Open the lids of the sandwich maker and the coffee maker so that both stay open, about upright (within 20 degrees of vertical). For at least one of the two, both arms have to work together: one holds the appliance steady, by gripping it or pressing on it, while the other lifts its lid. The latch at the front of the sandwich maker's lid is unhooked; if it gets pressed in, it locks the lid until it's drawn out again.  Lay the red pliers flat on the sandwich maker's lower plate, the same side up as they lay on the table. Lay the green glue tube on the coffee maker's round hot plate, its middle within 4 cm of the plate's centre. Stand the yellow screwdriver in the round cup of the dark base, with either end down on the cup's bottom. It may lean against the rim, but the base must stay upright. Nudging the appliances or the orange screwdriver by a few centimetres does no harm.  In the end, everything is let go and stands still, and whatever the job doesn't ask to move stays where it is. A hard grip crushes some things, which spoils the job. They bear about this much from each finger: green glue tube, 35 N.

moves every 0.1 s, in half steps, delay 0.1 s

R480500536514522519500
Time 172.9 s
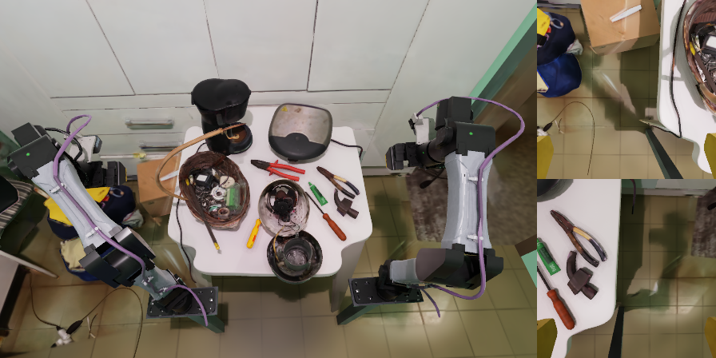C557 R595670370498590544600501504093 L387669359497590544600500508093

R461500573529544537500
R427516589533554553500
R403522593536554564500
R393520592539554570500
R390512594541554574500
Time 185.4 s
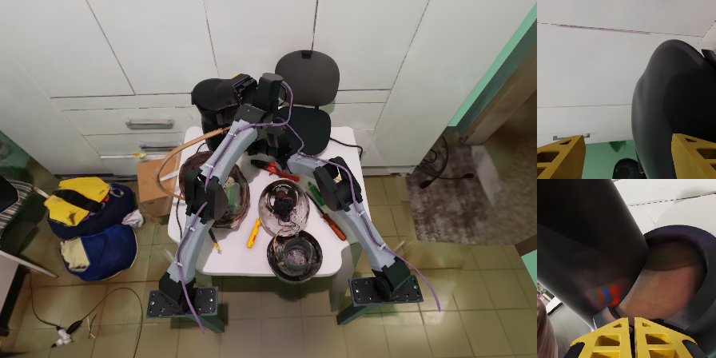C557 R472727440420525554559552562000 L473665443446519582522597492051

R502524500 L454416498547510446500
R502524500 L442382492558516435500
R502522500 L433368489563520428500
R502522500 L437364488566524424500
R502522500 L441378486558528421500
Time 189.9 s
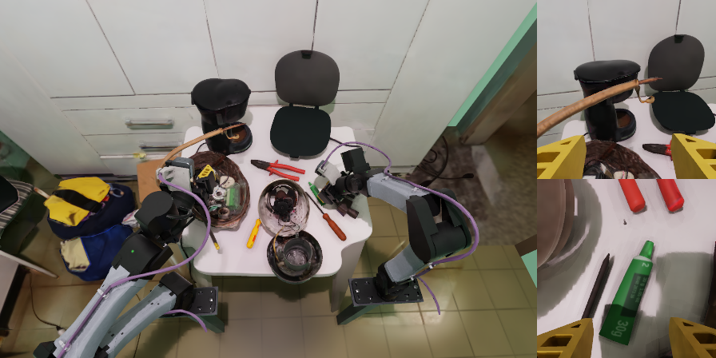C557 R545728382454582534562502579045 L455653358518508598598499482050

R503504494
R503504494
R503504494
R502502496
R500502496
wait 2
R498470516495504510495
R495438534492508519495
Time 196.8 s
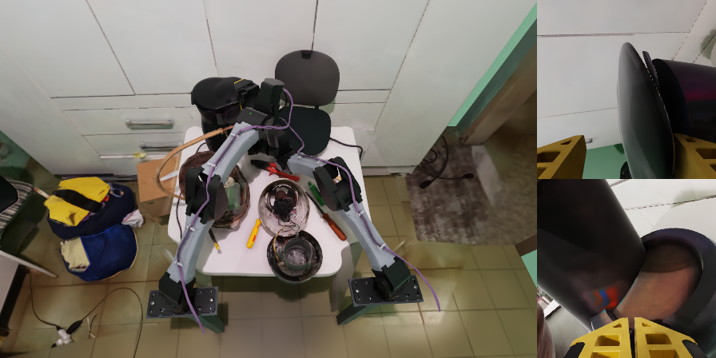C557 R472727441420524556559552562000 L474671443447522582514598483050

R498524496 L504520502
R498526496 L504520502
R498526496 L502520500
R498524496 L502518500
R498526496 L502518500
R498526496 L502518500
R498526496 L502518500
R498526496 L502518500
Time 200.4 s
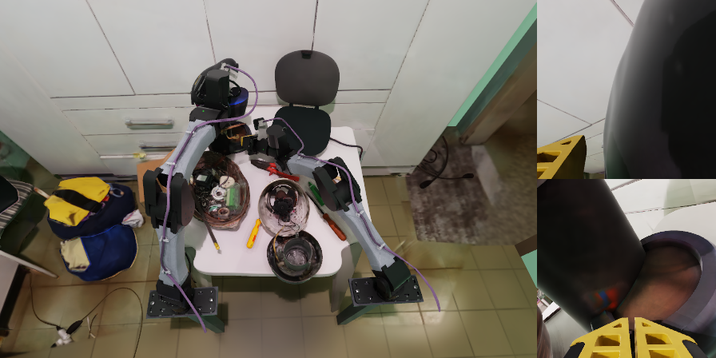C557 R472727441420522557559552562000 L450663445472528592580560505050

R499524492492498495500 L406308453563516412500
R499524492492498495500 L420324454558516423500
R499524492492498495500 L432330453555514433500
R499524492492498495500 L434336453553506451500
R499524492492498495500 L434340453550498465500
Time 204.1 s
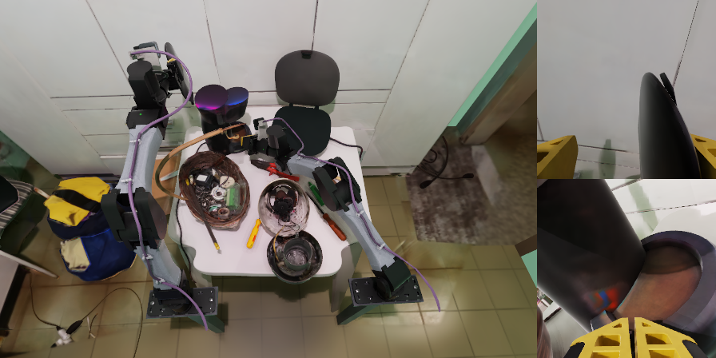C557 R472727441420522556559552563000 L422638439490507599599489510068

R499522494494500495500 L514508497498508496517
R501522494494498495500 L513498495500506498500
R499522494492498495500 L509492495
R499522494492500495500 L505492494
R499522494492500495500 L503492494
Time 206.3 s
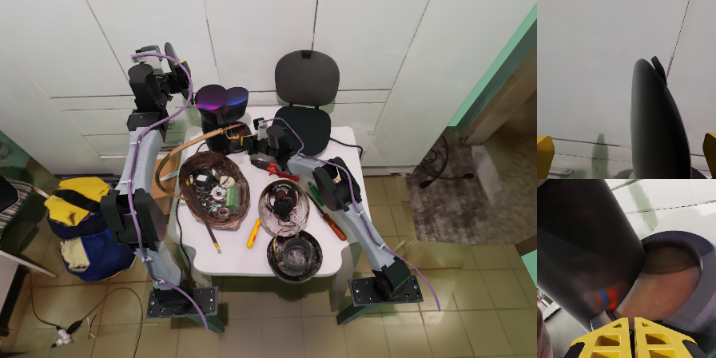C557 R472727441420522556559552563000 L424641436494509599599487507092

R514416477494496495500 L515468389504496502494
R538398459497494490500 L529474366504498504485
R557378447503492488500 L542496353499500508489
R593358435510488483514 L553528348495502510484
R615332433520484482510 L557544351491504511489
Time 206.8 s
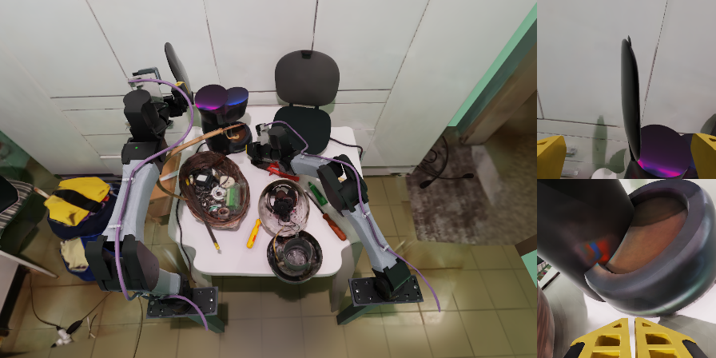C557 R478731432424541550565552556001 L430638410496507600599488505074

R639332431524480480516 L556560357489504513483
R657348435526478476508 L556570361487506515488
R660384427525476472513 L555576365486508517490
R657414417521474468509 L557576367488512517495
R650436408519470466514 L549568386490514515500
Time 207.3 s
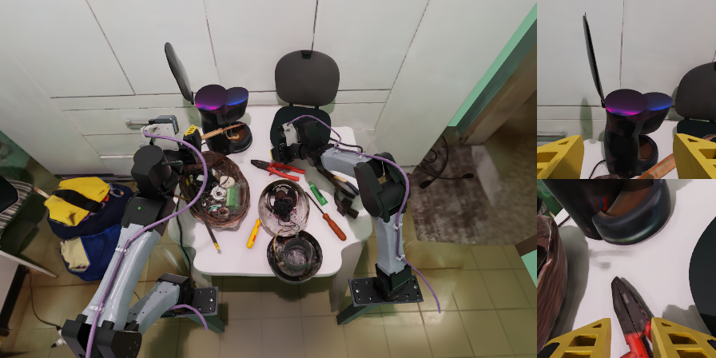C557 R502719418429555544568539561022 L444644381505505600600492496053

R648444406520470464510 L544562402490514515500
R643450409522472464514 L530554435491510513500
R641456411524474464510 L525550454489508513500
R621472415525478466506 L508544483489500513500
R606490418523482466500 L502540498487496513500
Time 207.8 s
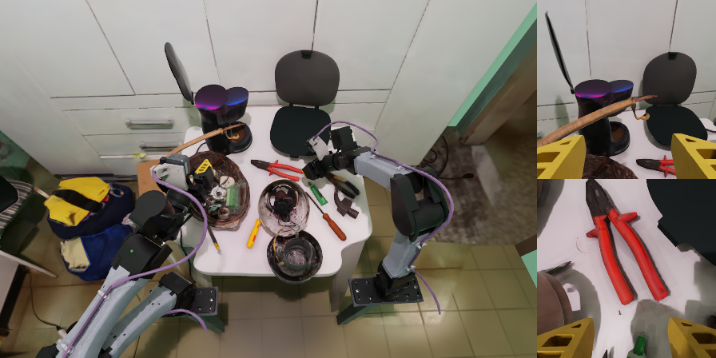C557 R535720398442574534567520571045 L455648358521500598598495479051

R569508426521486470500 L497534506487494513500
R542518438518488476500 L497530506489496511500
R518510458518490484500 L499528506489496511500
R504498474519492490500 L499528506489496509500
R496470502524494498500 L499524506489498509500
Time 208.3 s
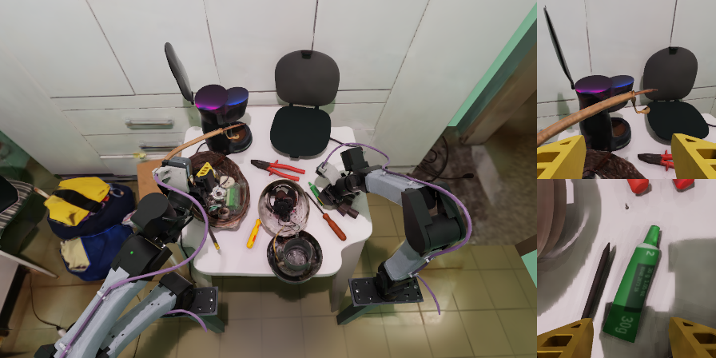C557 R546733380454585525563511577045 L455650357520503598598497480051

R496452520528498503500 L501518506491498507500
R497442532530500505500 L502512504496500504500
R497440532529500507500
R497440530527500507500 L500494500
R497440530527500509500 L500494500
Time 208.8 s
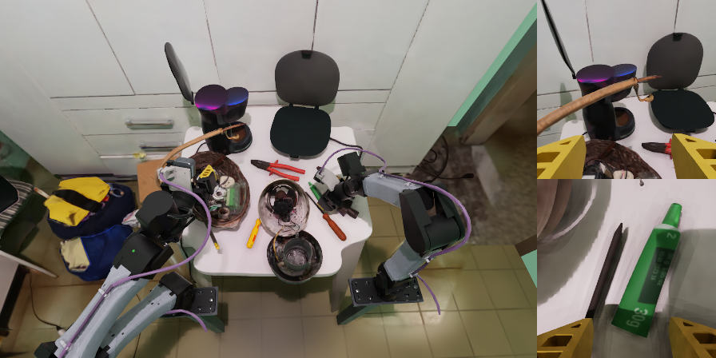C557 R546735377456587524562509578045 L455654358519508598598500481051

R498446526524500506500 L500494500
R498462518518500506500 L500494500
R499480510510500503500 L500494498
R502494504 L502494498
L502494498
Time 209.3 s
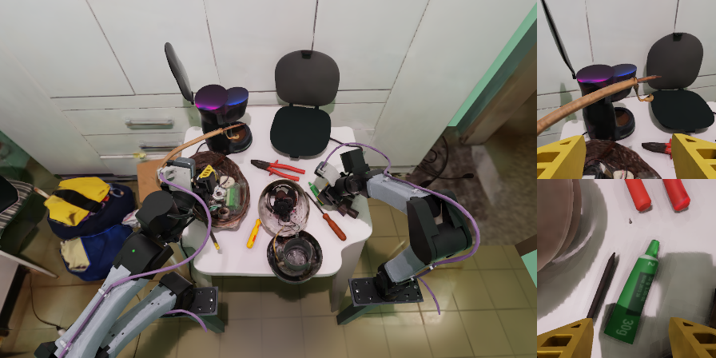C557 R545728381454582533561502579045 L455654358519508598598500481051

L502494498
L500494498
L500494500
R493516513502502500500 L500494498
R485532529506504503500 L500494500
R481550528502504500496 L500494500
R484568523496506500500 L500496500
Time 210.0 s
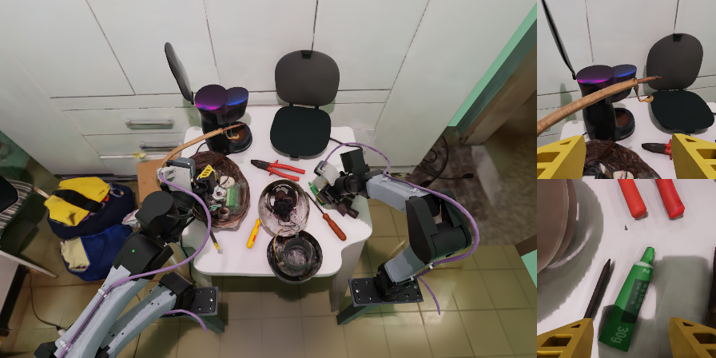C557 R544728382453581536561500579045 L455654358519508598598500481051

R485566511494504497500
R487556507
R490554499494504499500
R495558491490504497500
R495542491490504497500
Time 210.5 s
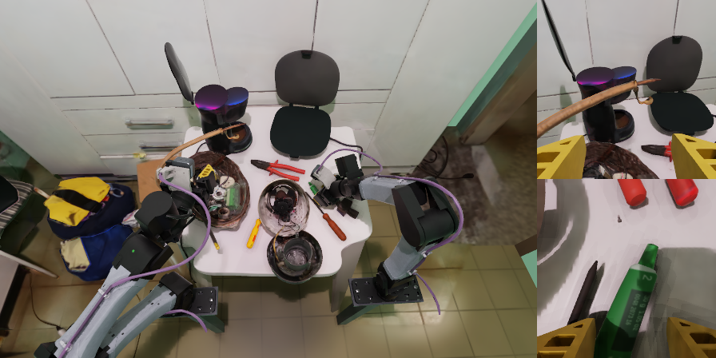C557 R543739385454581536562500579042 L455653358519507598598499481051

R494522497492502499500
R494512499496502500495
R494512499494502499495
R494512499494502499494
R494512499494502499494
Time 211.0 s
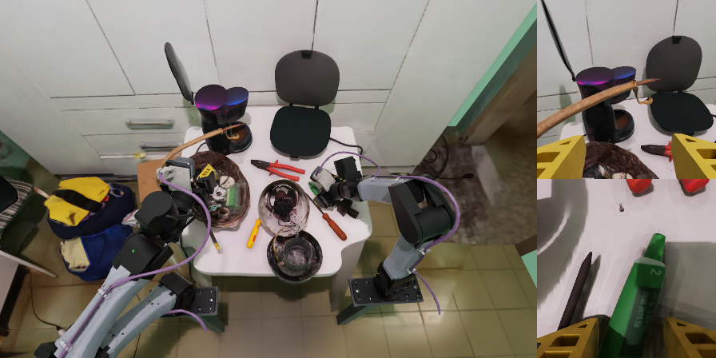C557 R543741384454582535562501579037 L455653358519507598598499481051

R494512499494502499494
R494512499494502499494
R494512499496502500494
R494510499496502500494
R496510498496502498494
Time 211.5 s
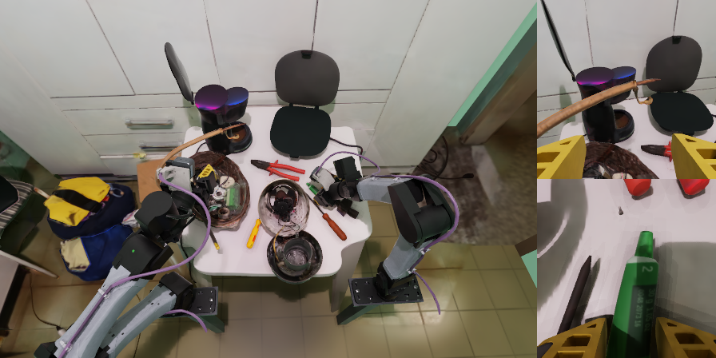C557 R542741385454582535562501578027 L455653358519507598598499481051

R500510496494502497494
R503510494494502497495
R505510492494500497495
R512498477488500495507
R518484464481498492500
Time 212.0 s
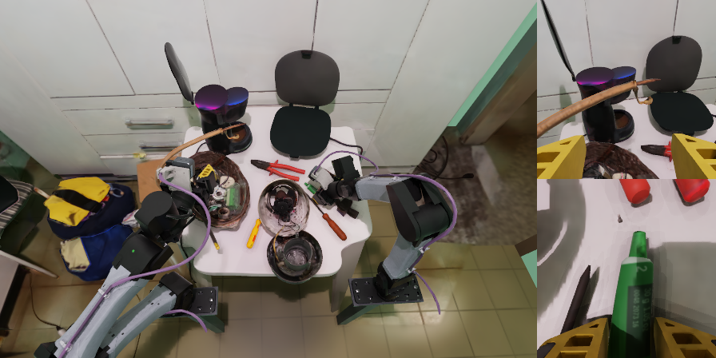C557 R541741385454581536563501578025 L455653358519507598598499481051

R515450473486498495500
R511418485494498497500
R508402501506498503500
R500394522518498506500
R498416520518498506500
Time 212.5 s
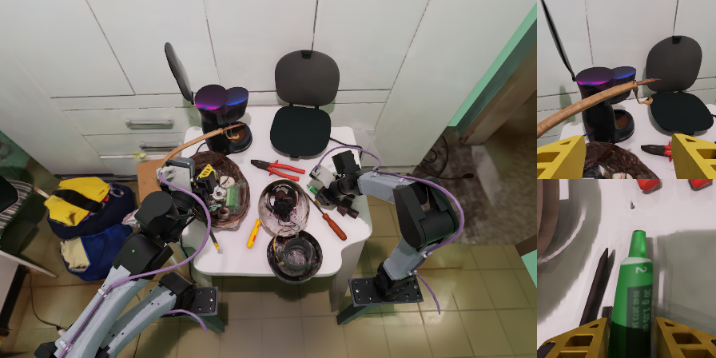C557 R543735382457586528563506577025 L455653358519507598598499481051

R499442514514498505500
R501456510512496503500
R501456514514496505500
R498454516516498506500
R498452518516498506500
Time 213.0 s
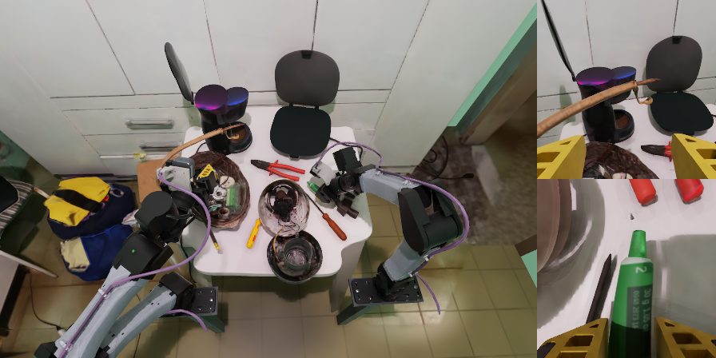C557 R543732382457586528563506577025 L455653358519507598598499481051

R498456518516498506500
R498468516512498505500
R499486508506498503500
hold
R496500502
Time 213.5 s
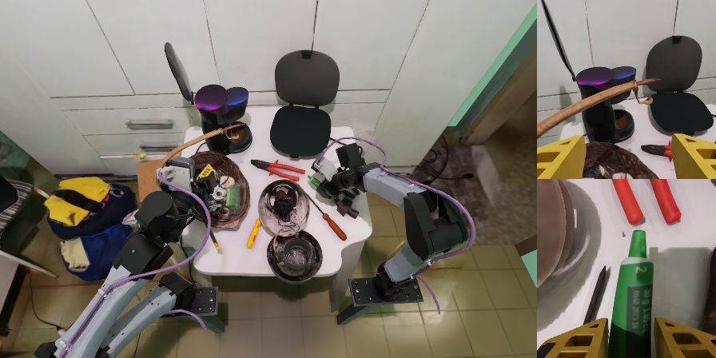C557 R543727384456583533563502578025 L455653358519507598598499481051

hold
R496500502
hold
hold
hold
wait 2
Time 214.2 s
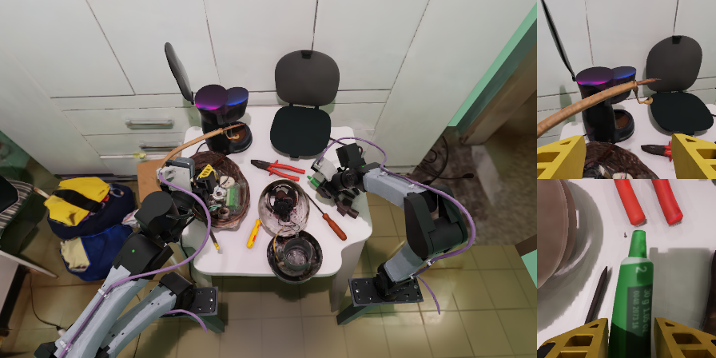C557 R543727384455583533562503579025 L455653358519507598598499481051

hold
R493460533505510513500
R488422565512520525500
R455394610520526538500
R427392632526530547500
R393422634523528550500
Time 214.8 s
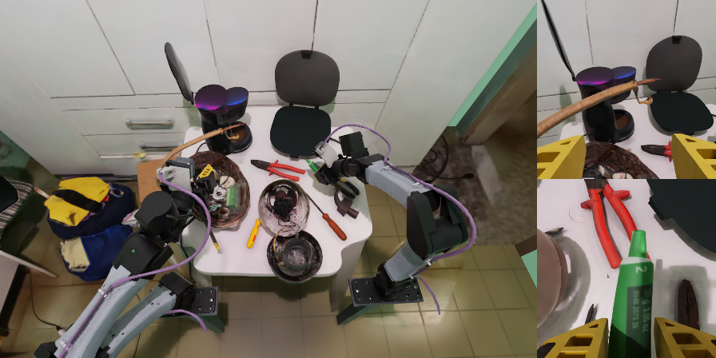C557 R539713396449573545568502574025 L455653358519507598598499481051

R371452626521526552500
R352476614519522552500
R350480616519524554500
R352486618521524552500
R356490619521522552500
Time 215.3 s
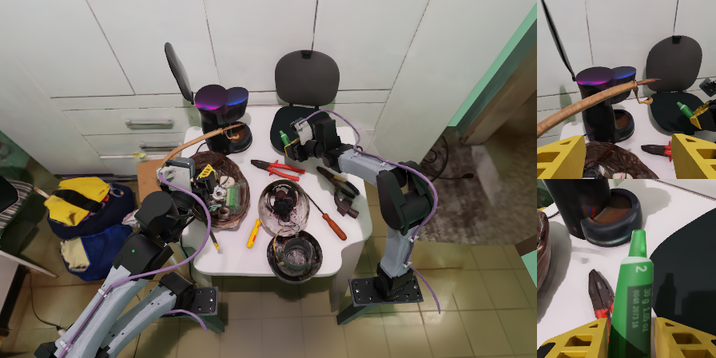C557 R516708416436553555571515569025 L455653358519507598598499481051

R361506607521518548500
R366520598520514546500
R384534581514512538500
R399540569511510531500
R422540557508508521500
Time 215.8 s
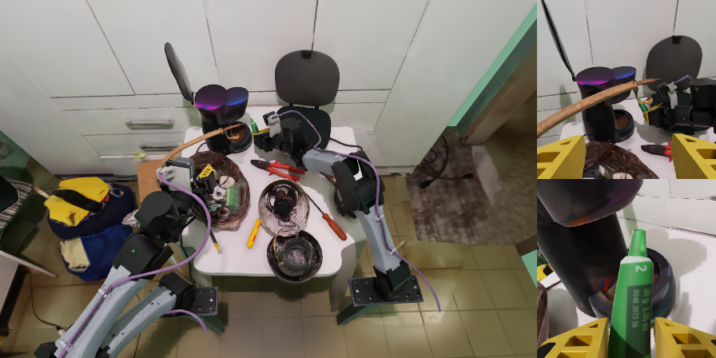C557 R485715436426528562568528568025 L455653358519507598598499481051

R435540550505508515500
R447530545505510511500
R452526544503510508500
R461530534501510506500
R469538525498510504500
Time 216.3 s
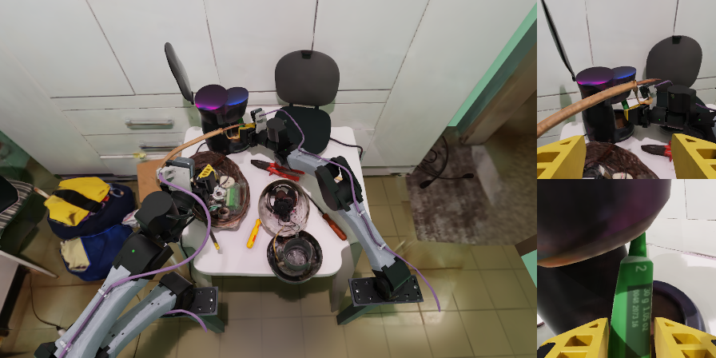C557 R472716446424515563564529571025 L455653358519507598598499481050

R483552512496508500500
R489560505492508497500
R494560501490510497500
R496554502492510497500
R496546502492508497517
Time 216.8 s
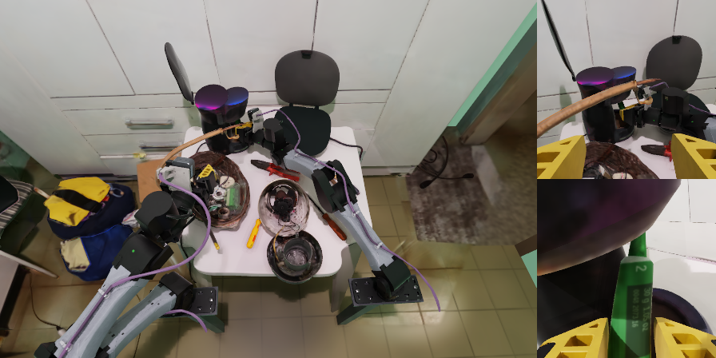C557 R469718449424513563564529571025 L455653358519507598598499481050

R496542502492508497517
R496542502492508497510
R496548500492508497500
R498548498492508497500
R498536498494506497500
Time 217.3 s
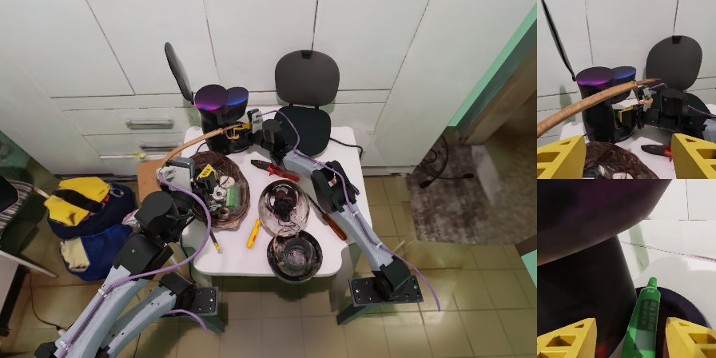C557 R469720449425514564565529570041 L455653358519507598598499481050

R511500493 L509538489482500498500
R521470486502502502500 L520576478466502497500
R533456473 L544606464454510498500
R539438468 L555622455448514499500
R549440450495496489500 L559628453448514501494
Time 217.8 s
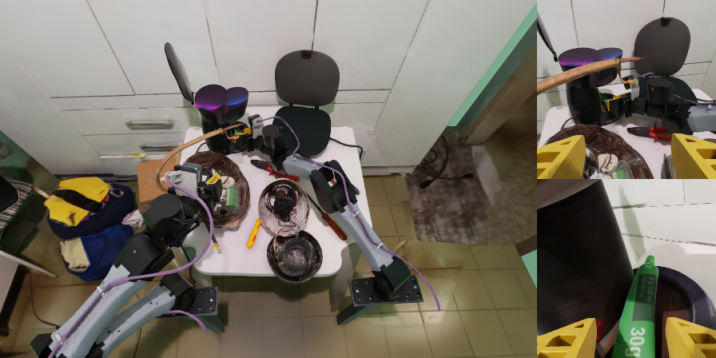C557 R471724446426517566567530568041 L461661354527518595596494474050

R555438435494494479500 L559630453448510501494
R558436421494486463500 L558634457449508503495
R558430419497478449500 L556634461451504503500
R552444421498470440505 L548634464455502506500
R552472421494464433505 L543630466459500508500
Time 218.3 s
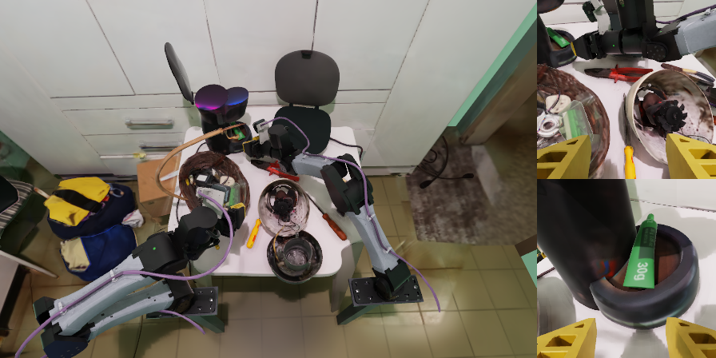C557 R480721433430538561570523567042 L476683345539545580592485464044

R550510418487458428505 L533620473467498509500
R548534414481454426500 L528606479471496507500
R540528423482452434500 L523586486480496502500
R533516431483452442500 L527570491484496498500
R527526448485458452500 L527564493488498495500
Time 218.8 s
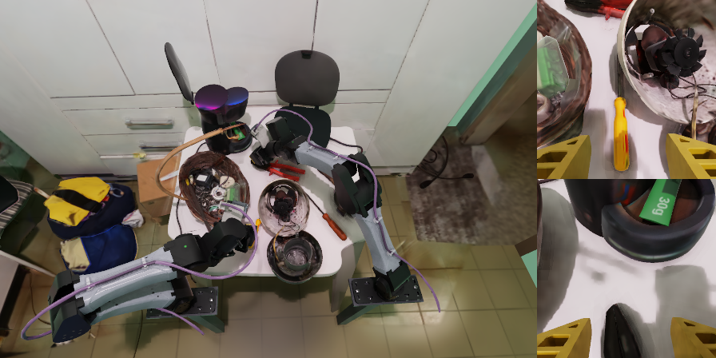C557 R487724423442569544560500580048 L481707340534564569593486467044

R522552458482464458500 L527562495490498495500
R521574466481474466500 L520568496490498497500
R523576472481482472500 L516572498490498501500
R518546478486486483500 L508566497492498503500
R511512485493490491500 L502560496491498505500
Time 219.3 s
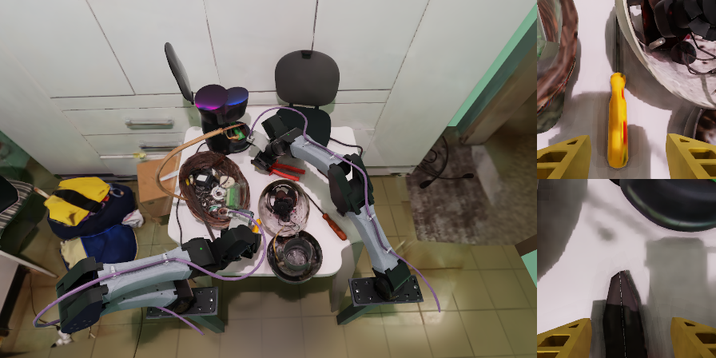C557 R489733419452582530547496588048 L483722339531570564594486469044

R509492489498492496500 L502534496
R507488493498494498500 L504516498
R507488493498494500500 L504506500
R505486492 L502506500
R505488494 L500506498
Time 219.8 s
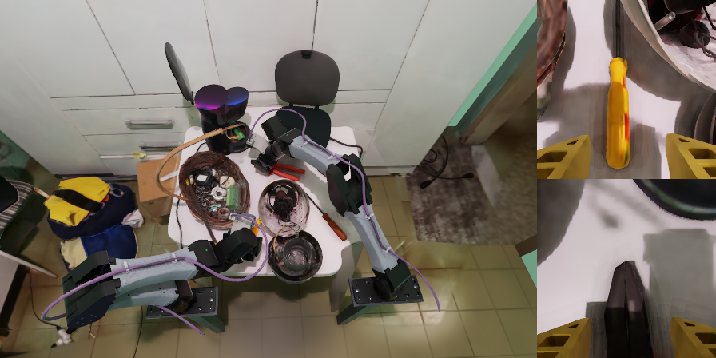C557 R490735418453584527545496589048 L483727339531572562594486469044

R502486496 L498508498
R500486498 L498508498
R496484498 L498506500
R496484500
R496484500
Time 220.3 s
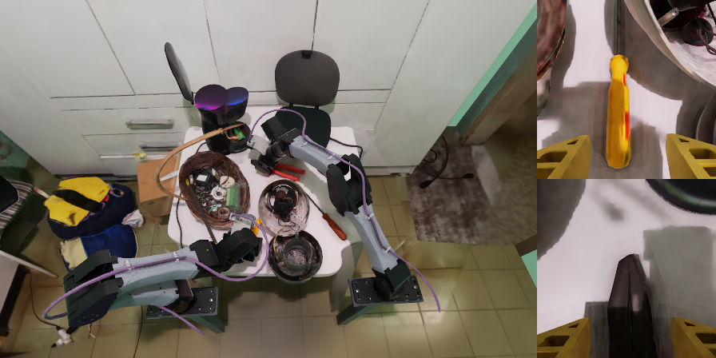C557 R491735417454585526543496590048 L483728339530573561594486470044

R496484500
R496486500
R498486502
R498486502
R498486502
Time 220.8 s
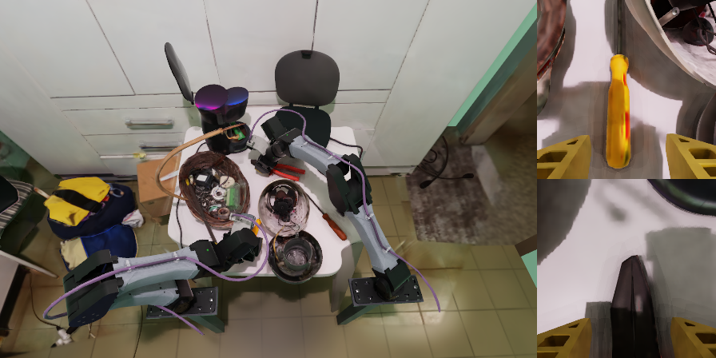C557 R490735417453585525543497590048 L483728339530573561594486470044

R500488502
R500490502
R500494502
hold
R500504500
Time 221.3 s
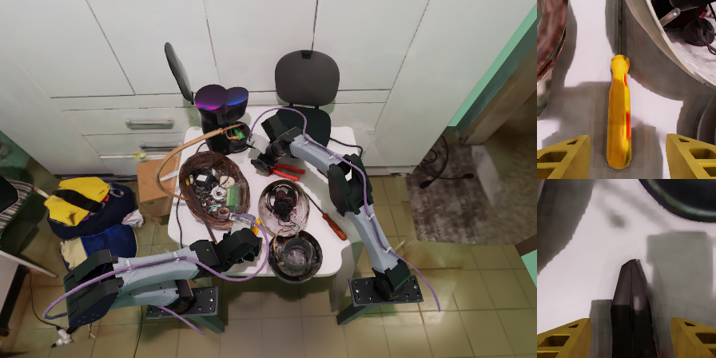C557 R490733417453584526543496590048 L483728339530573562595487470044

R500504500
R493496509506500503500 L511510507502502496495
R484488519509500507500 L523522516503506490495
R487514515509498507500 L514540517503504494500
R489540511507498507500 L509546515500504496500
R491556505503498506500 L511534513498506496500
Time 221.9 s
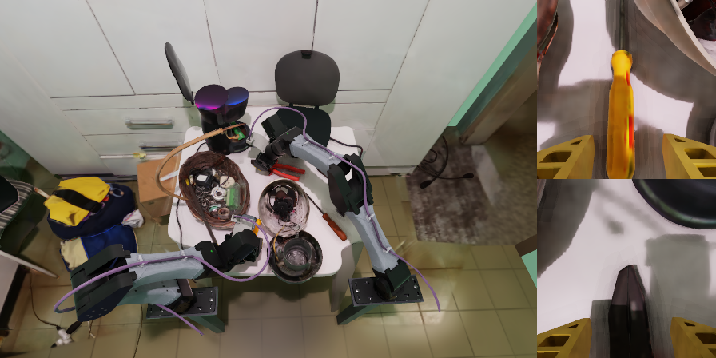C557 R489732418451582528543495590048 L483734340529573562595487471039

R498566500 L515526511499506494500
R498564498498500502500 L510526505498506496500
R502570496496500500500 L500536496494506501500
R504562496 L500524496494506501500
R504554496 L502512496496506500500
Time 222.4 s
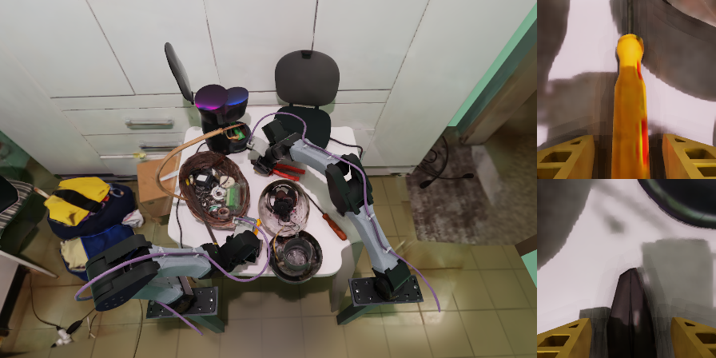C557 R488737418449581529542495590048 L483740342529573562595487471039

R504550496 L497512492494506501500
R504550496 L497512492494506503500
R504550496496500496460 L497512490492506503461
R504550496496500496460 L495514489492506503461
R504550496496500496471 L495512491494506503481
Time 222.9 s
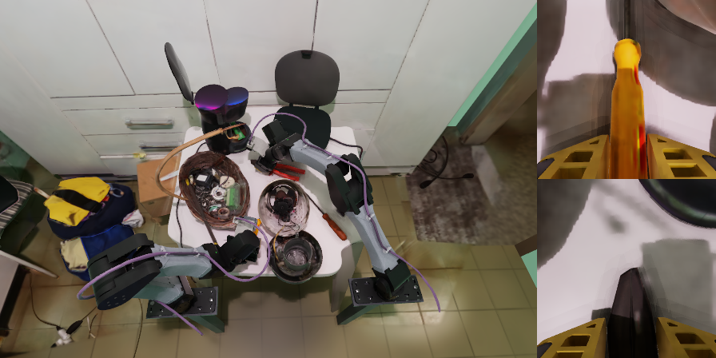C557 R488737418448581529542495591018 L484740342530572563595487471020

R506552497494500495492 L495512491494506503480
R507550495494500495500 L495512491494506503480
R507548495494500495500 L495512489494504503490
R509546493492500495500 L495512489494504503490
R514534483489500491500 L479510486493492507490
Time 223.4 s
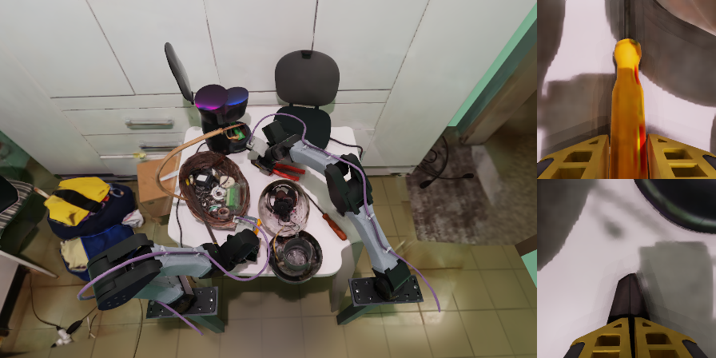C557 R487737419447579530542494590000 L484740343530572562594486470020

R521522474483502488500 L466510481491482511490
R525500472483502486500 L462502476491478511490
R525480472483502486500 L460496476493474511490
R523454474485502487500 L462484480497474514490
R520428480487502489500 L465474487501474514490
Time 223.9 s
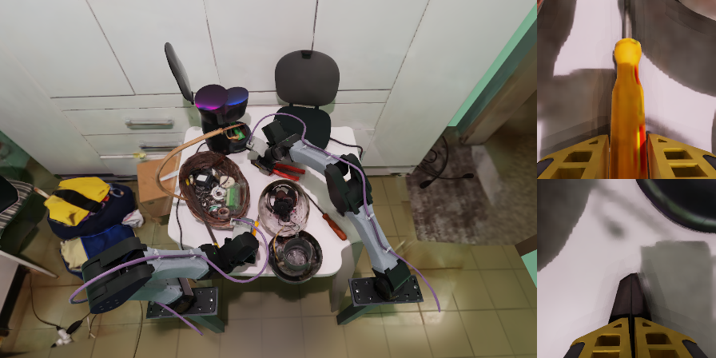C557 R488737418448581528542495591000 L482740340527575561596486476020

R511408493496502496500 L465458493507476513490
R499390508506502503500 L468440499515478510490
R499412508508502503500 L469418505524480504490
R502430504506500503500 L477396512532482499490
R504446502 L490374515539484490490
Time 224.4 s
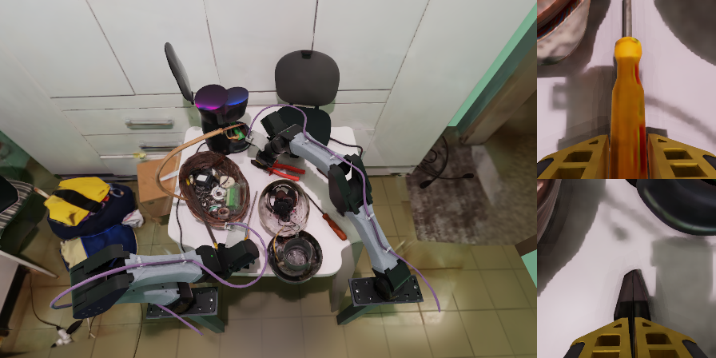C557 R489729417450583525542497591000 L475736335516577562598494482020

R504448502 L499366514540486486490
R501446506508502503500 L503376512536488483490
R499444506508502503500 L505390513532490483490
R499448508508502503500 L503418514525488486490
R499454506508502503500 L502436516521488488490
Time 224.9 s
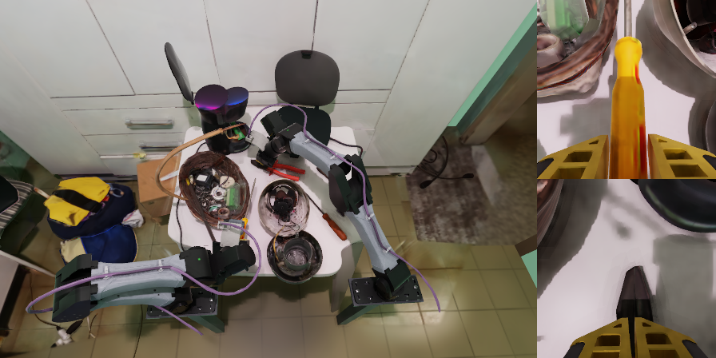C557 R489728417451584524542498591000 L475721334520567571598491481020

R502466504506502503500 L502446518519488490490
R504474500 L506446517517490488490
R504476502 L508446517517490488490
R502480502 L508446517517490488490
R502494500 L507452515515490487490
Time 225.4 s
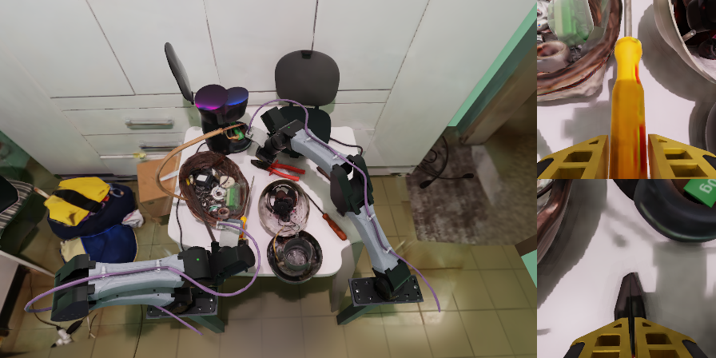C557 R489723418449582527542496591000 L475718334520566573598491482020

R502506500 L501466512513492491490
R502512500 L497482508508494497490
R502512500 L497492506
R502512498
R500512498
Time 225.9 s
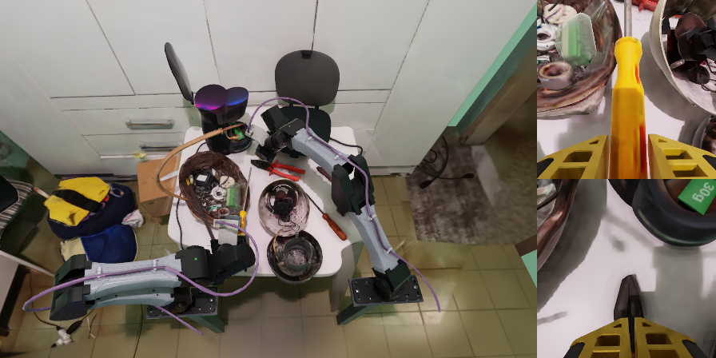C557 R489722418449582527542496591000 L476713336520560578598487485020

R500510500
hold
hold
hold
hold
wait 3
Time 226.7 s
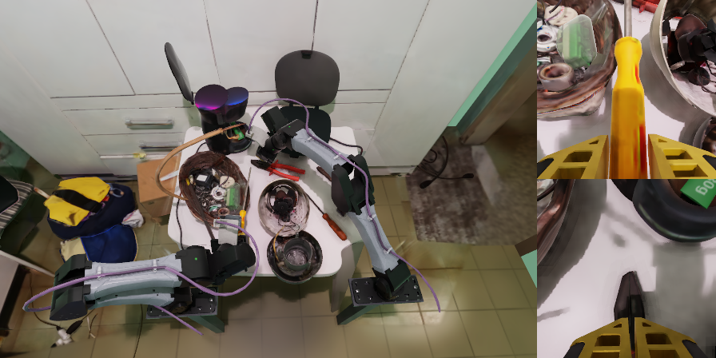C557 R489723417450582527542496591000 L476713336519560578598487485020

hold
R496514516510506503524
R493524527518514506524
R501548514514514501540
R502544502512514501525
R494518501512510503517
